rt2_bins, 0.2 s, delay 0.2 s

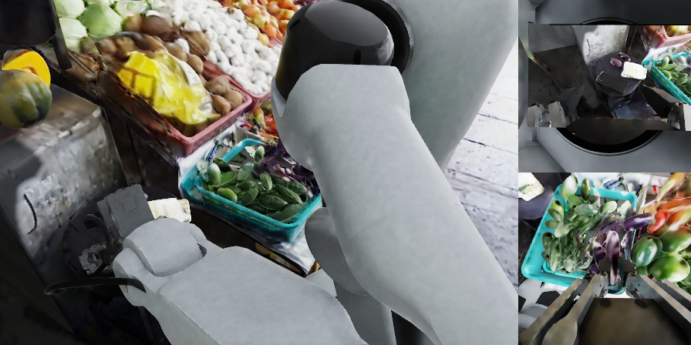R 268 -236 -6, 55 16 -82, 28 -96 0, 15. L 294 340 138, 76 -21 -61, -27 -96 -2, 98. Camera -181 541 687, 48 -58 -66, -77 -63 0

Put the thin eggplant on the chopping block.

0 141 147 131 127 130 136 255 128 128 128 128 128 128 0
